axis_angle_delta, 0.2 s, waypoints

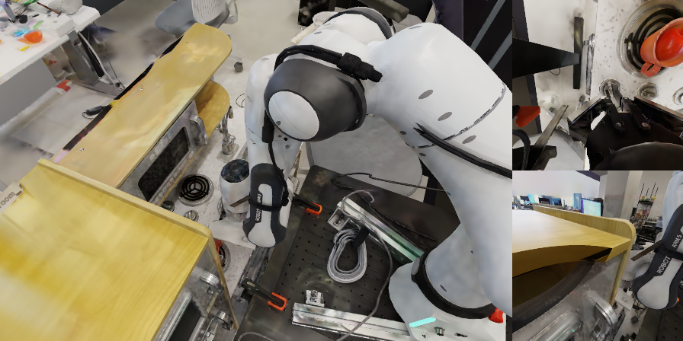R 471 -30 25, 0 1 -100, 98 17 1, 19. Camera 240 315 922, 27 -53 -80, -89 -45 -1

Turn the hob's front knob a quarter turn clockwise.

position: -0.4 0.4 0.1; rotation: 0.05 0.03 -1.00 27.5; gripper: 1.9
